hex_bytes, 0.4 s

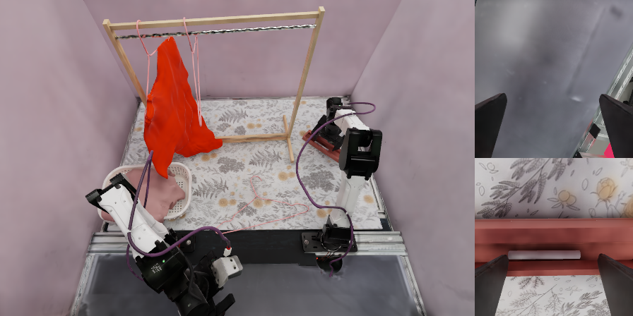R 395 924 632, 24 94 23, 74 -3 -67, 90. L -72 773 12, 58 82 -3, 43 -34 -84, 93. Camera 961, -1 86 51, 100 2 0

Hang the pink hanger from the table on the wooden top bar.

6948CB5D98847F7553066800800800800800800000
